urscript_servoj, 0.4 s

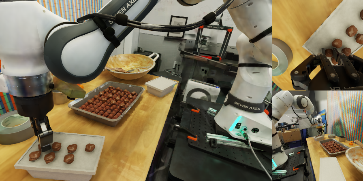R joints 26 47 20 -87 -20 131 -14, 524 478 77, 0 0 -100, -92 39 0, 23. Camera 194 665 417, 34 -83 -44, -90 -42 11
servoj([0.4551, 0.8195, 0.3535, -1.5161, -0.3419, 2.2869, -0.2386])
rq_move(184)

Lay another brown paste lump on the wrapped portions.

servoj([0.4470, 0.7833, 0.3632, -1.5246, -0.3292, 2.2596, -0.2396])
rq_move(185)
